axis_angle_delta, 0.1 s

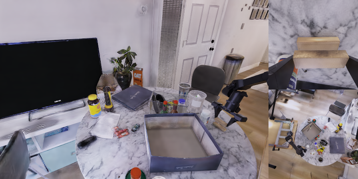R 285 -226 52, 11 32 -94, -94 34 0, 71. Camera 181 588 599, 66 -59 -46, -67 -74 -1

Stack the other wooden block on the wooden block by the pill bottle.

position: 0.1 0.0 -1.4; rotation: -0.74 -0.53 0.41 0.2; gripper: 3.0
